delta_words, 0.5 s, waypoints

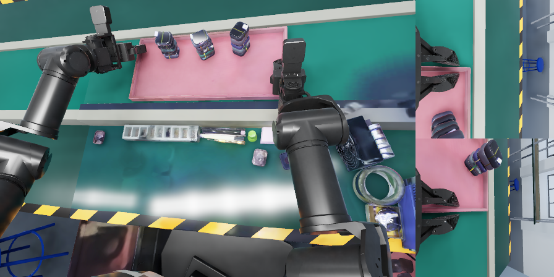R 92 668 428, 8 56 82, 100 0 -10, 18. L -419 668 564, 7 75 66, 100 0 -10, 18. Camera 740, -22 94 27, 97 23 0

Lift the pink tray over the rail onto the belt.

R up 3 away 1 tipaway 1 open 6 L left 1 up 1 away 1 tipaway 0 open 6
